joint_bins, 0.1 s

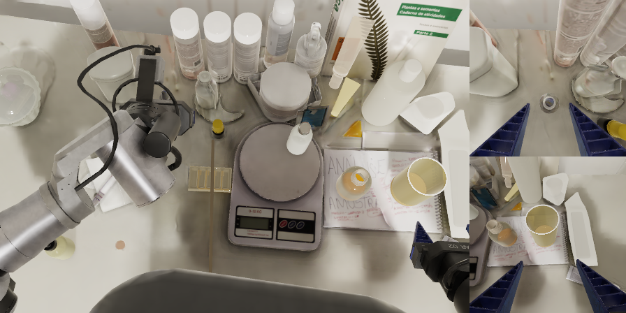R joints 32 -49 -2 -141 -24 48 -63, 295 -325 137, 71 6 -71, 7 -100 0, 78. L joints -29 30 -37 -99 4 70 35, 475 162 63, 64 4 -76, 7 -100 1, 56. Camera 143 -11 889, 29 4 -96, 13 -99 0

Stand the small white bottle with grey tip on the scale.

128 128 128 128 128 128 128 193 126 127 128 133 128 127 128 105
